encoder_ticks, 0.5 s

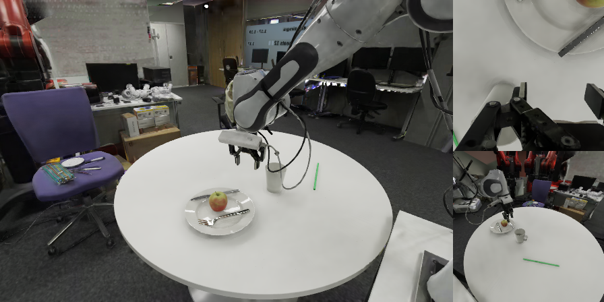R joints 23 25 -23 -114 3 141 72, 624 -12 155, 5 -12 -99, 95 30 1, 69. Camera 179 563 567, 62 -65 -44, -72 -69 -1
2306,2334,1788,752,2082,3647,2867,69

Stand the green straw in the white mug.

2284,2225,1651,534,1896,3811,2838,48
